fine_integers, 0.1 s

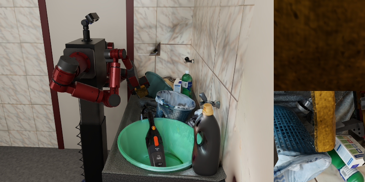R 348 -88 329, 25 55 -80, -22 84 50, 60. L 377 -7 227, 38 -88 -28, -87 -23 -44, 62. Camera 490 -1494 791, -10 93 -34, 99 10 0
34757,-8821,32899,-2049,27168,7947,6027,37729,-742,22697,15213,-16348,15809,6245

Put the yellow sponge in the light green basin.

34937,-8373,32273,-2049,27168,7948,5382,37749,-731,22716,15216,-16362,15791,2227
